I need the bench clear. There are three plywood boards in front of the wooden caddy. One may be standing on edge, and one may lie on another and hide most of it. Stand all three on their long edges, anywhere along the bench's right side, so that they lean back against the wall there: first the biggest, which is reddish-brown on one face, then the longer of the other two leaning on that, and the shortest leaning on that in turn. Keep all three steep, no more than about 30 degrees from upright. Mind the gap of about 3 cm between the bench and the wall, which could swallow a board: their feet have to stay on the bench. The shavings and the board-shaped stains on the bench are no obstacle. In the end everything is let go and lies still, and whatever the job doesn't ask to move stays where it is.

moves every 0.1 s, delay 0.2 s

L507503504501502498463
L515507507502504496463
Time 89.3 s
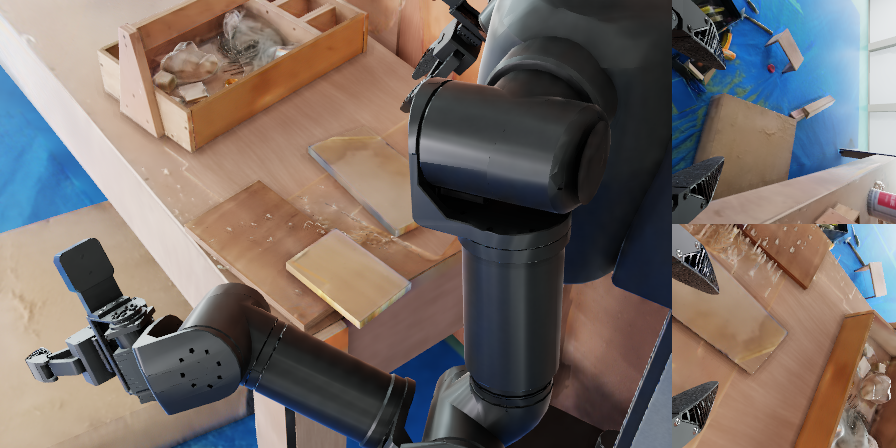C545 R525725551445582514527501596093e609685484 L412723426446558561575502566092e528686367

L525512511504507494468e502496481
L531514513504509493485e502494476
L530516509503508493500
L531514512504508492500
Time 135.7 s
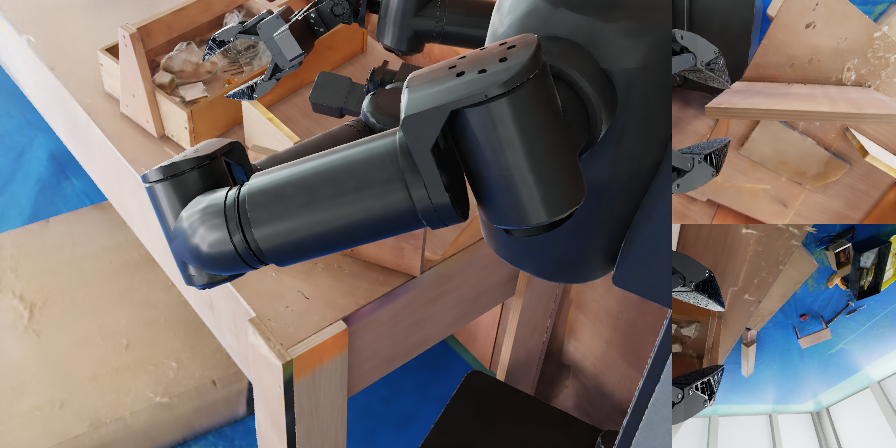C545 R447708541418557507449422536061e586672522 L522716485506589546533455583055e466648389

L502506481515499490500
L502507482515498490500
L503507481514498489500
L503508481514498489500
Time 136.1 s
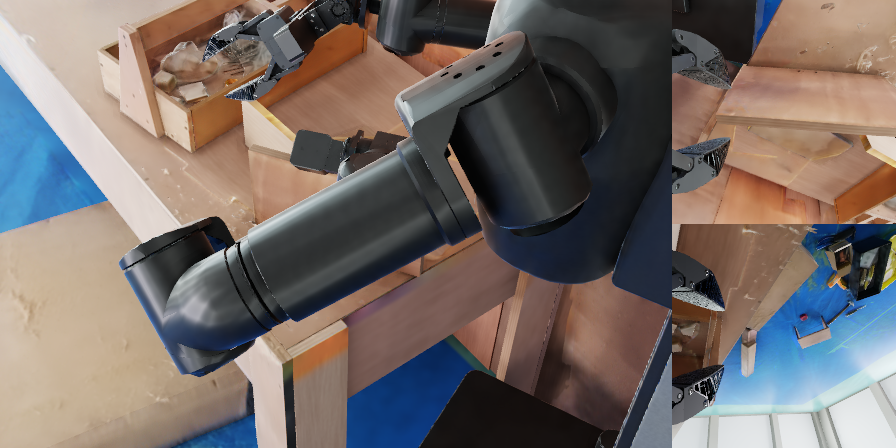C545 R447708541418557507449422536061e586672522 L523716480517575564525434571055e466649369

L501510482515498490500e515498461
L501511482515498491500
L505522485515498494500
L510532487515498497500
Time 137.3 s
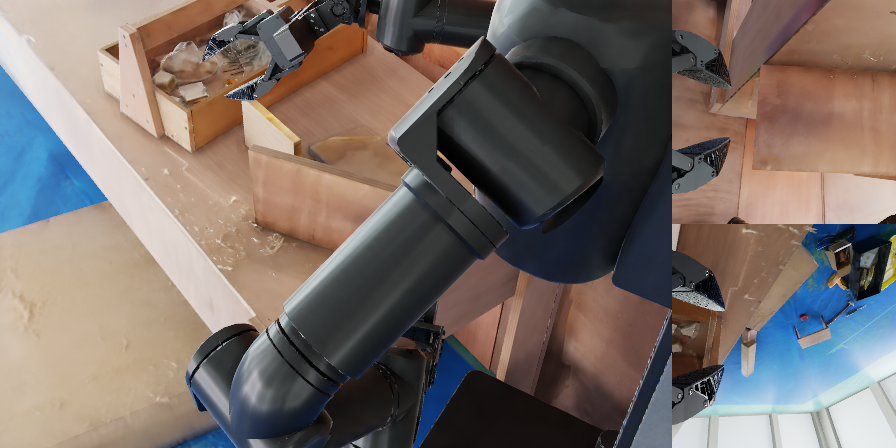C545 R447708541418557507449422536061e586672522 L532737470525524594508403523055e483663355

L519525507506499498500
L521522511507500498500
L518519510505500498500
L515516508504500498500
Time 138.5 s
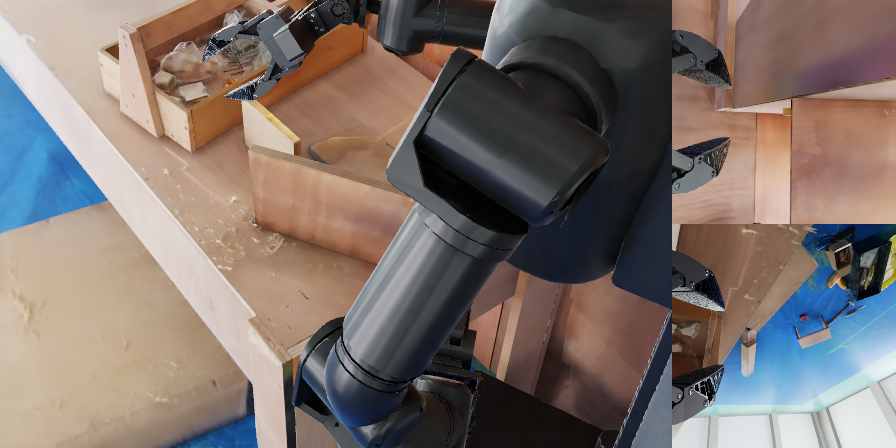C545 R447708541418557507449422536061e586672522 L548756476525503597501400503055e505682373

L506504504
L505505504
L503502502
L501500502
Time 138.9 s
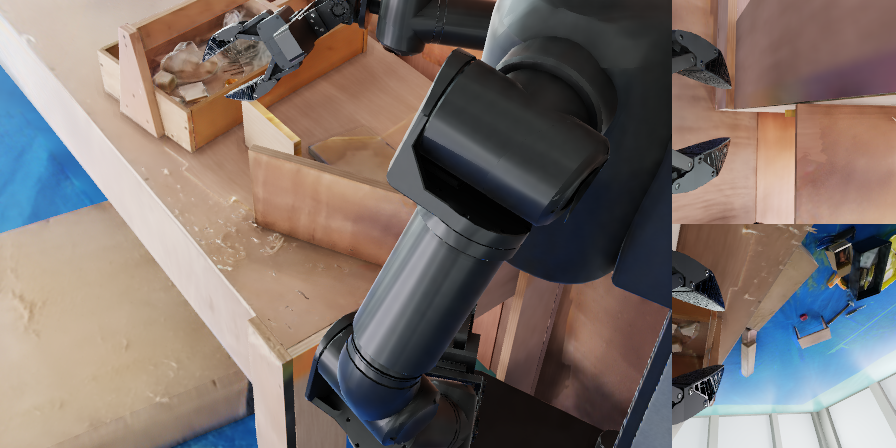C545 R447708541418557507449422536061e586672522 L550758477525501597500400501055e508684376

hold
hold
L501499501
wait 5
R498498498499501501500e500501499
R495492491494503505500e501504494
R492485479488506510500e504509487
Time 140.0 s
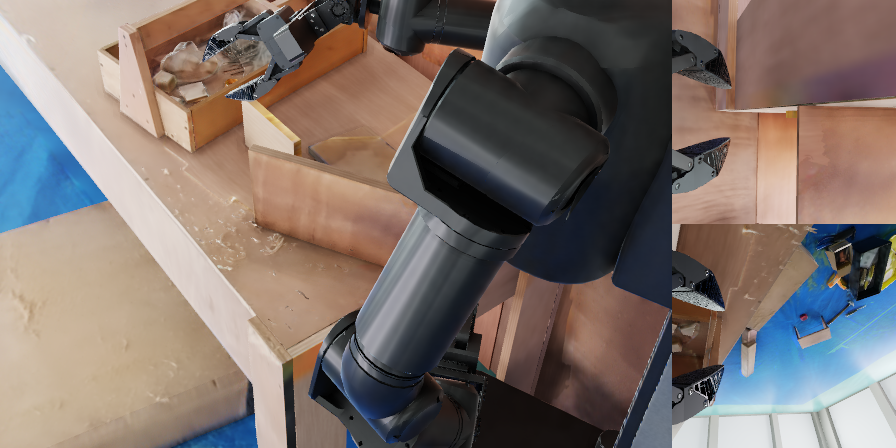C545 R447707541418557508449422536061e586672521 L550758477525501597500400501055e509684376

R493480473482510514500e508513481
R497477472477514516500e511516475
R505480474474518515500e513518469
R514486477471521513500e516518464
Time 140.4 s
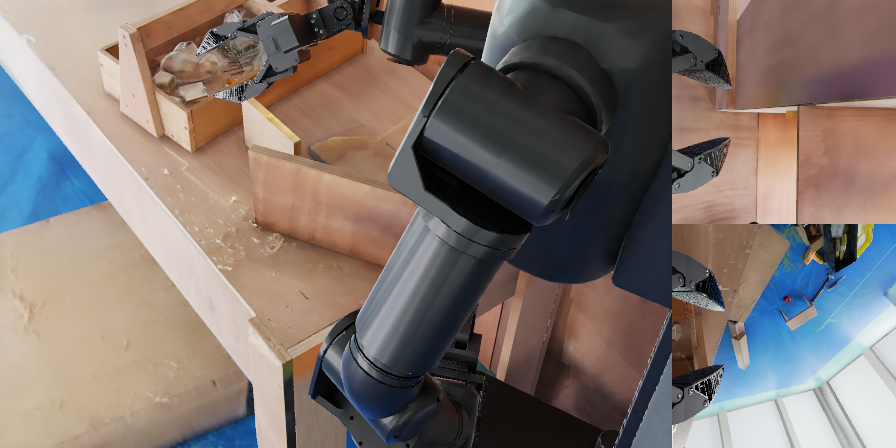C545 R444701535411545508467424557061e588676516 L550758477525501597500400501055e509684376

R524495478469522510500e518517460
R534506480469524505500e520515457
R544516478470524500500e522512455
R551521471472522497500e523509455
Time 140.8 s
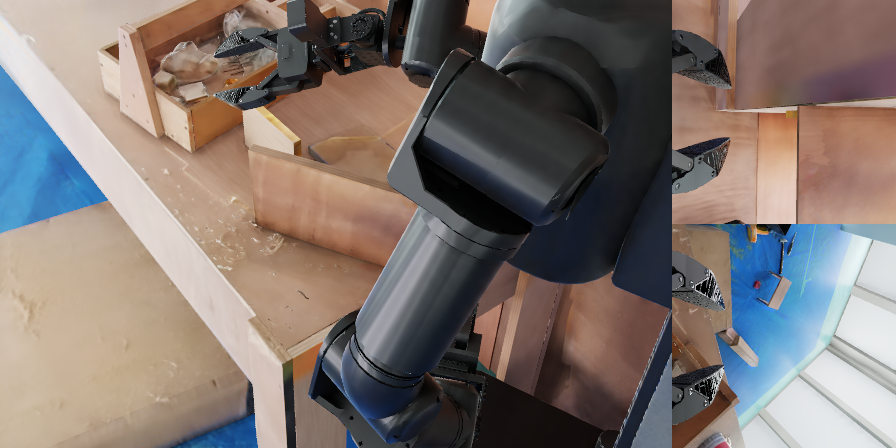C545 R451697527409536521502453588061e594683502 L550758477525501597500400501055e509684376

R558525467475519493500e524505454
R560524463478515490500e522502456
R559518462482513489500e520499459
R555512464486510489500e518497463
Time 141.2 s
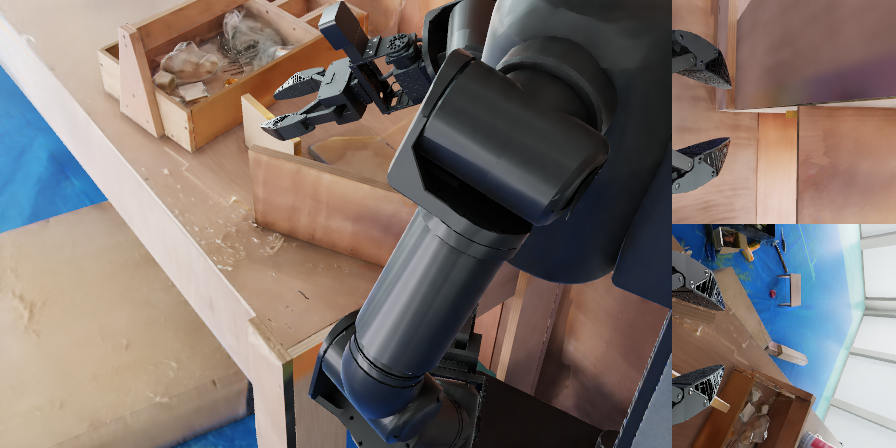C545 R473707515421553531529487595061e602686484 L550758477525501597500400501055e509684376

R549507468490506491500e516495467
R541502476493504493500e514495473
R531501481495503494500e509495480
R518499490497502497500e504497488
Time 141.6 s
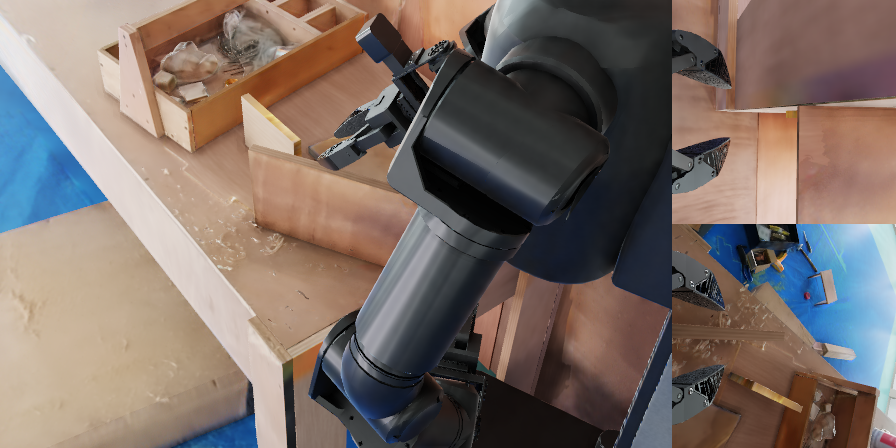C545 R495712501434569529539499592061e609685470 L550758477525501597500400501055e509684376

R507499496e502499495
R502499500
hold
hold
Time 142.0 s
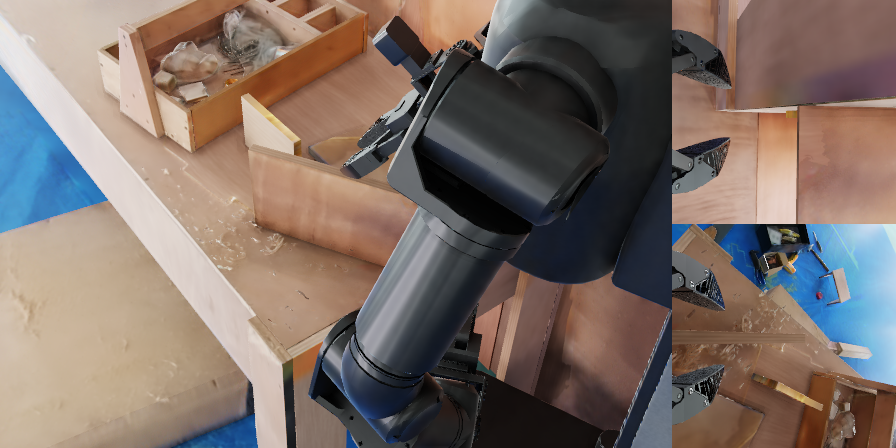C545 R501712497438573528541500591061e611683465 L550758477525501597500400501055e509684376

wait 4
R495509501e500500503
R487530504e504500508
R485550504e507500513
R491547503e506500511
R499526500e502500506
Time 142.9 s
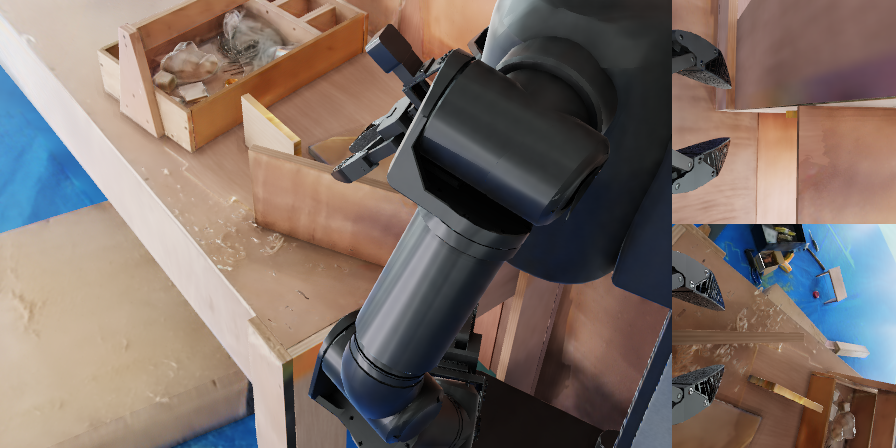C545 R497718499437572528542501591061e612683467 L550758477525501597500400501055e509684376

R501507499
hold
R500502499
R500502499
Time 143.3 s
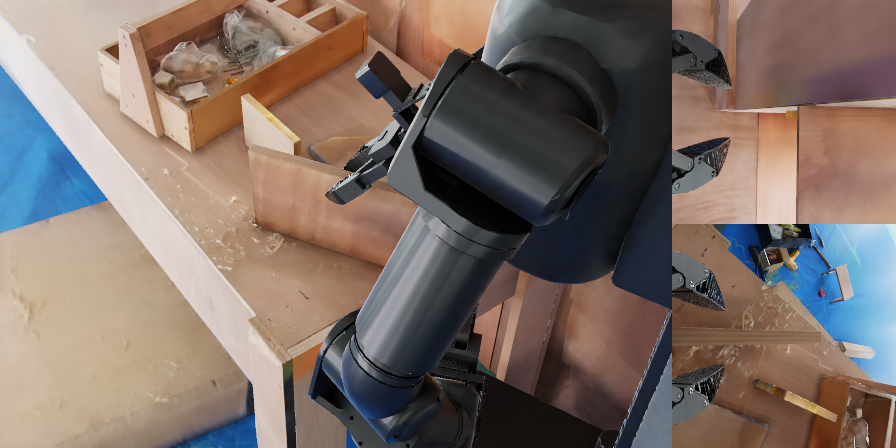C545 R496727499438573528542501591061e614683469 L550758477525501597500400501055e509684376

R500502499
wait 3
R500500500500500500460
R500500500500500500460
R500500500500500500460
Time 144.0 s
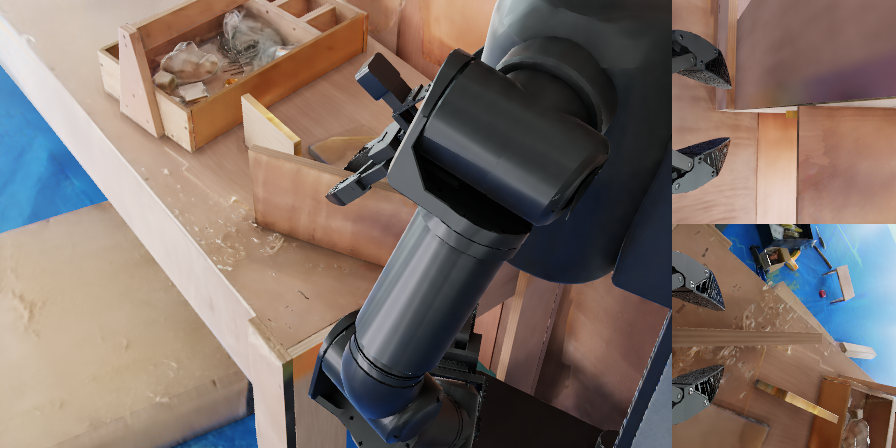C545 R496728499438573528541501591053e614683469 L550758477525501597500400501055e509684376

R500500500500500500467
R500500500500500500478
R500500500500500500484
R500500500500500500484
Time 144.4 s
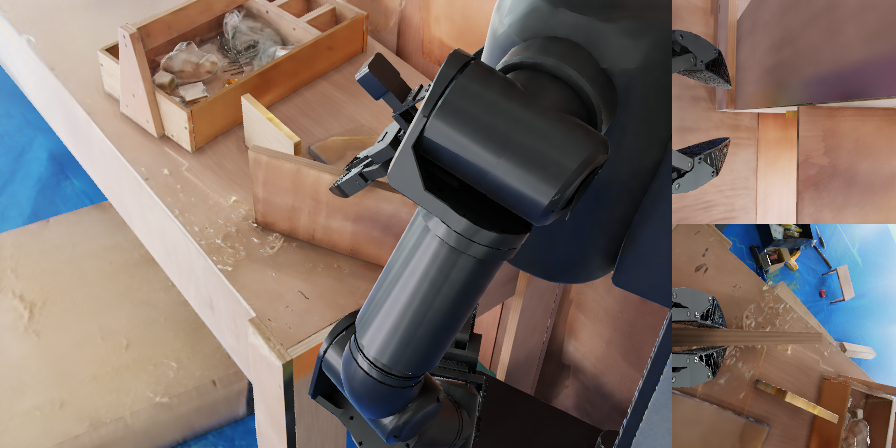C545 R496728499438573528541500591017e614683469 L550758477525501597500400501055e509684376

R500500500500500500484
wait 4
R500494506501500501490e499501502
R499477522501497504490e499501512
R499453541502494508490e499502524
R500430554504494511490e498502532
R505423549506493511490e498500534
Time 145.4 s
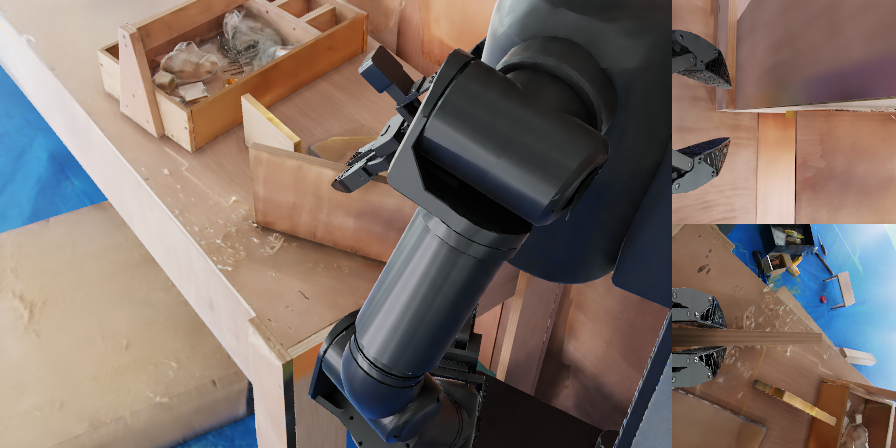C545 R496724502435572524537502593017e614683472 L550758477525501597500400501055e509684376

R507431537506493510490e499499529
R506452523505496507490e500499519
R503476511503499504490e500499508
R499490504
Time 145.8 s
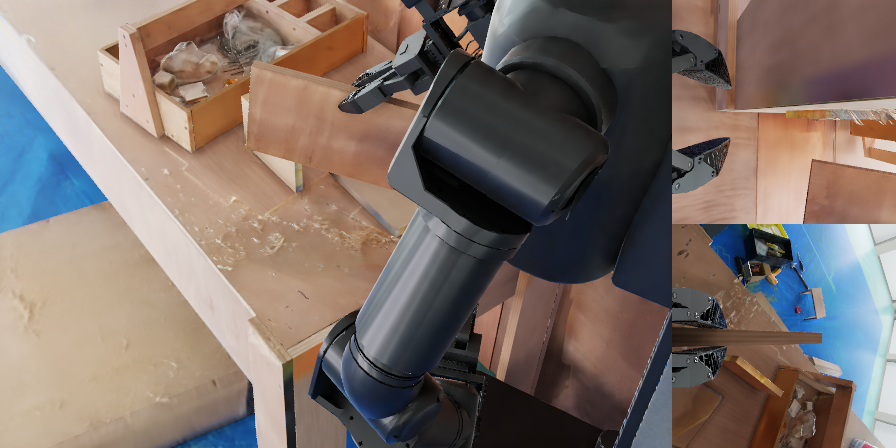C545 R499700517425563520526501596017e614684483 L550758477525501597500400501055e509684376

R499495501
R499495502
R499495502
R499495502
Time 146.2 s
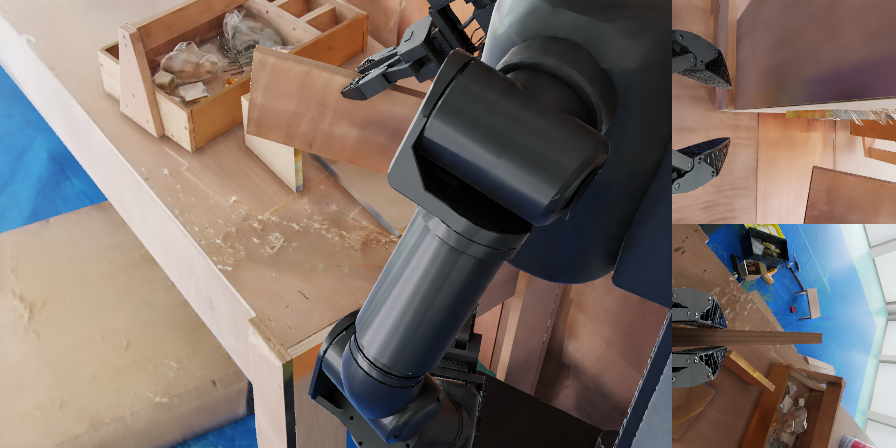C545 R500697519424562520526501597017e614683485 L550758477525501597500400501055e509684376

R499496501
R499497501
hold
hold
hold
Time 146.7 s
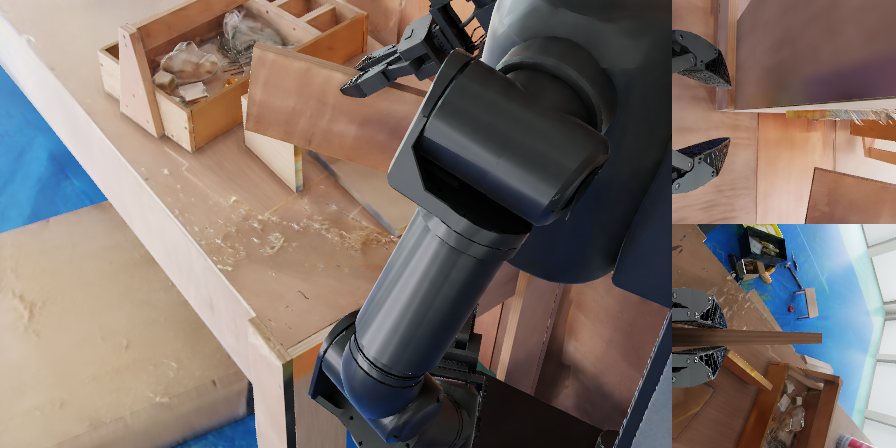C545 R499696519423561520526500597017e614683485 L550758477525501597500400501055e509684376

hold
R500501508500502500490e497501501
R501506532501506499490e492502502
R504512565501513499490e486503504
R512516593502519499490e481504506
R525520609501522498490e477504507
R540525614500524497490e474504509
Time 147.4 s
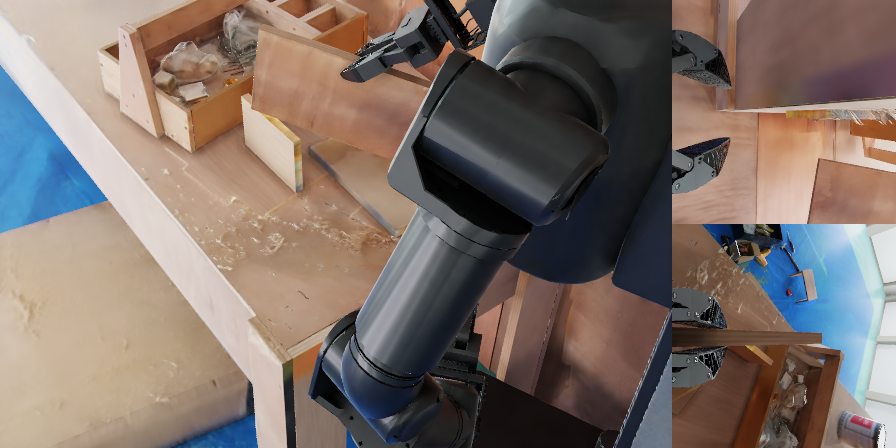C545 R501698537427561530537498593017e610684486 L550758477525501597500400501055e509684376

R551529610498525497490e472503509
R561534597496524496490e472502509
R565539577494521496490e473501508
R561541556493517496490e476500506
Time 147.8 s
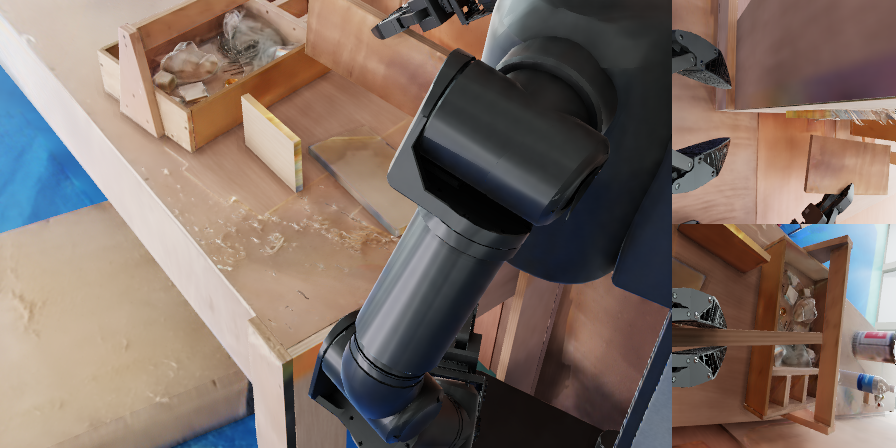C545 R518708581443564552565496576017e601685489 L550758477525501597500400501055e509684376

R552541535492513497490e479499505
R538534520492509498490e484499504
R522522509495506499490e490499503
R507509504498502500490e496500501
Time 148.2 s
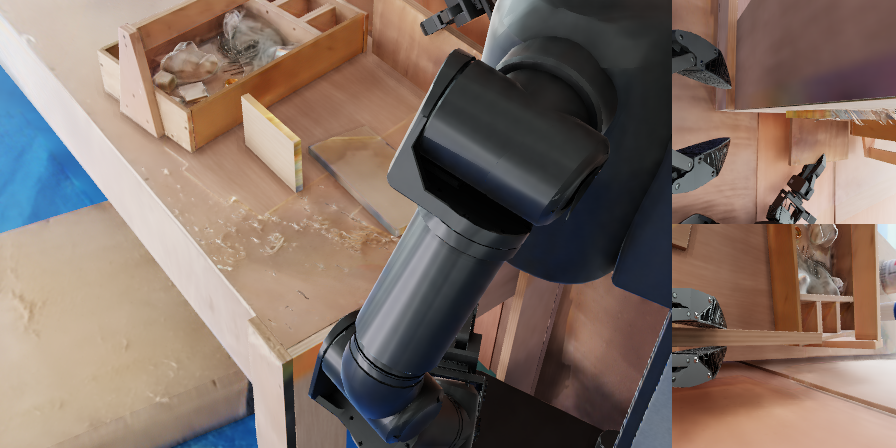C545 R543725602460572556581499559017e592685491 L550758477525501597500400501055e509684376

R500503500
hold
hold
hold
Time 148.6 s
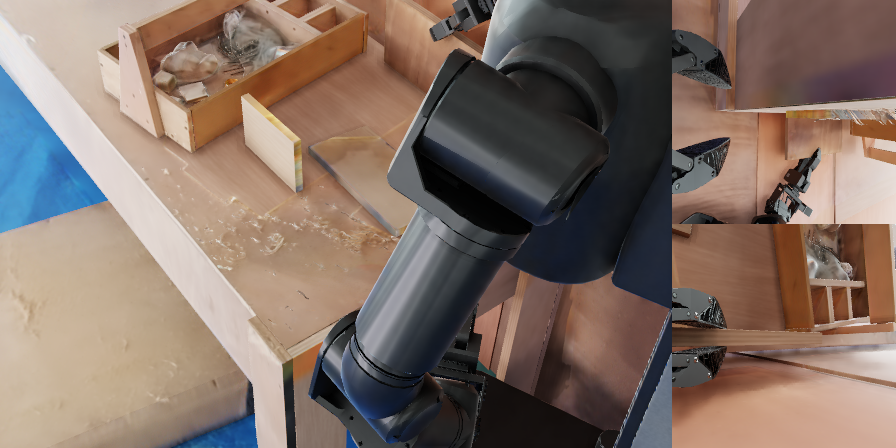C545 R545727603460573556582500558017e590685492 L550758477525501597500400501055e509684376

R501501500500500500522
R500501500500500500522
R501502499499501499519
R501503498499501499508
hold
